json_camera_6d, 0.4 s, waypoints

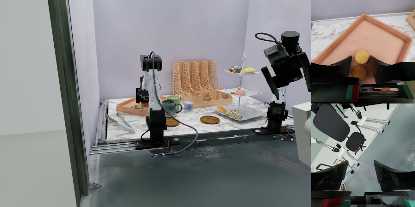R 450 -41 720, -39 58 -71, -73 28 63, 88. L -77 -14 1497, -10 8 99, 99 -4 10, 63. Camera 478, 0 -95 -30
{"right": {"position": [0.450, -0.041, 0.720], "rotation": [-0.562, -0.765, -0.313, -0.727, 0.277, 0.629], "gripper": 0.088}, "left": {"position": [-0.077, -0.014, 1.497], "rotation": [-0.044, -0.996, 0.078, 0.994, -0.036, 0.102], "gripper": 0.063}}

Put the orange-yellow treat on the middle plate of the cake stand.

{"right": {"position": [0.450, -0.042, 0.720], "rotation": [-0.562, -0.765, -0.314, -0.727, 0.277, 0.628], "gripper": 0.088}, "left": {"position": [-0.077, -0.014, 1.498], "rotation": [-0.042, -0.997, 0.067, 0.994, -0.036, 0.102], "gripper": 0.060}}
